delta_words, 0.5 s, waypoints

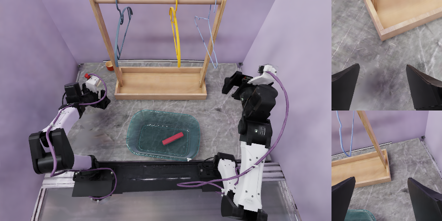R 286 547 456, 8 11 99, 97 22 -10, 87. L -338 806 555, 37 52 77, 91 -4 -41, 79. Camera 940, 0 86 51, 100 -1 0

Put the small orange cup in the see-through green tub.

R right 0 L left 88 up 1 away 99 tipaway 6 ccw 10 close 1
